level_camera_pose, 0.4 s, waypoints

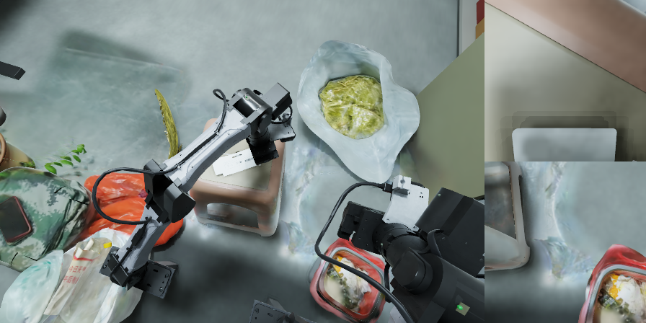R 252 487 74, 15 88 46, 95 0 -31, 94. L 59 671 314, 17 98 7, 32 1 -95, 80. Camera 1199, 0 93 38, 100 0 0
R563622268515588546595500469094 L515668329517598507532501405080

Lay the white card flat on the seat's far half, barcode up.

L514672328514599504534499406079
